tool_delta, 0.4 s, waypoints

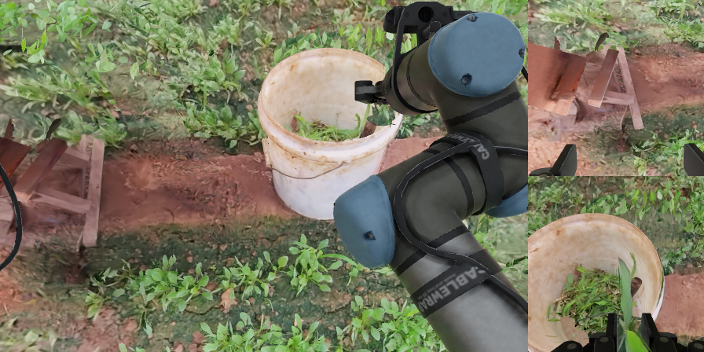R 192 584 474, 0 84 54, 100 0 1, 24. L -419 592 319, 5 88 47, 100 -2 -7, 88. Camera 1014, 0 87 50, 100 0 0

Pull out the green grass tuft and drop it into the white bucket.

R514436651483500527477
